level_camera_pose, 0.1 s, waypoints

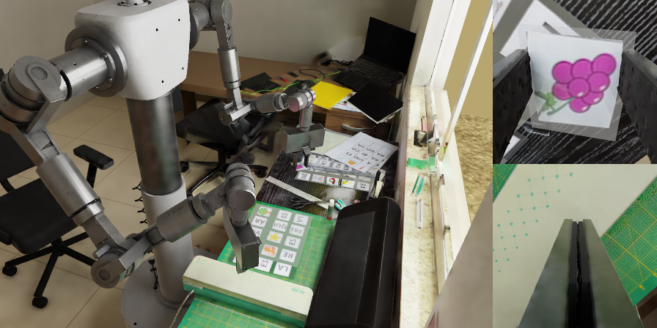R -15 818 691, 1 100 0, 31 0 -95, 0. L 225 893 1295, -1 100 2, -94 0 -35, 43. Base. Camera 957, 0 56 83, 100 0 0
R496704423501600500531500405000 L556723574499600502406500465043 B500500500

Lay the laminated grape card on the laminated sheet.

R496704423500600500532500405000 L556722572499600502406500465042
